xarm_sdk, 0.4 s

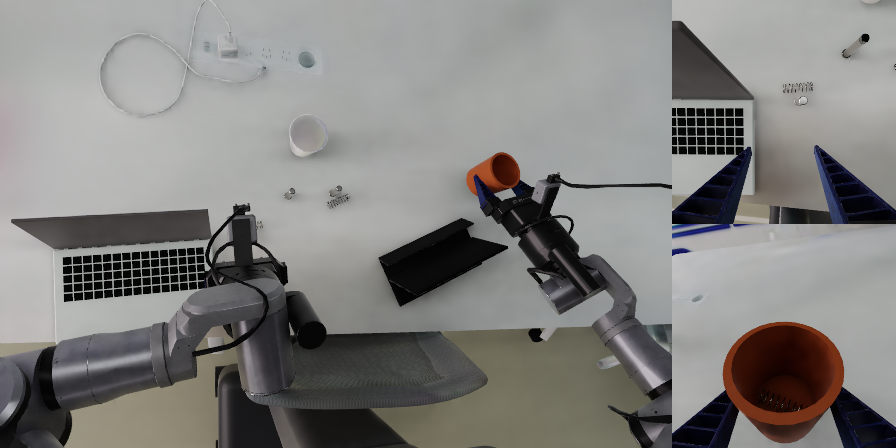R 493 -366 86, 86 28 -42, 24 -96 -15, 76. L 316 169 123, 37 3 -93, 9 -100 0, 64. Camera 292 202 912, 11 -25 -96, -3 -97 25
right.set_servo_cartesian([493.1, -365.9, 86.2, -160.4, -63.7, -3.7])
right.set_gripper_position(622)
left.set_servo_cartesian([315.5, 168.9, 123.4, -179.9, -21.6, 5.0])
left.set_gripper_position(525)

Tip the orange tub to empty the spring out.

right.set_servo_cartesian([504.2, -330.1, 89.3, -144.0, -51.2, -27.2])
right.set_gripper_position(532)
left.set_servo_cartesian([315.5, 169.1, 123.4, -179.9, -21.5, 4.9])
left.set_gripper_position(531)
